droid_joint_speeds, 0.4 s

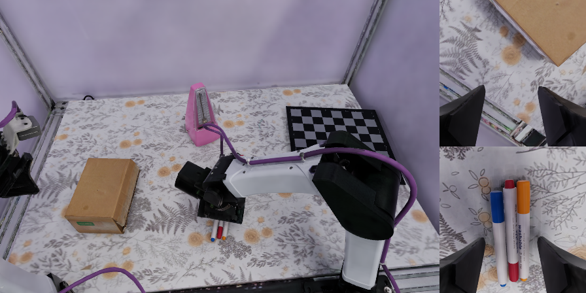R joints 57 107 67 -42 24 71, 218 -35 20, 41 -11 -90, -27 -96 0, 61. L joints 33 88 81 -80 35 84, 264 401 183, 36 -45 -82, -78 -62 0, 59. Camera -125 -4 717, 64 -5 -77, -8 -100 -1

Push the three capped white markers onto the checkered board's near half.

[0.01, 0.01, 0.00, 0.00, 0.00, 0.00, 0.42, 0.00, 0.00, 0.00, 0.00, 0.00, 0.00, 0.28]
